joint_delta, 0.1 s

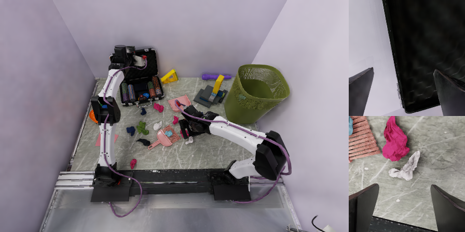R joints 44 83 57 -42 10 24, 224 -110 97, 39 13 -91, 32 -95 0, 75. L joints -4 146 143 -18 -2 88, 713 296 239, 94 -3 -35, -35 0 -94, 88. Camera -122 7 858, 52 -3 -86, -2 -100 2

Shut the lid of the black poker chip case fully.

R503500485513506508501 L500500500500500500501
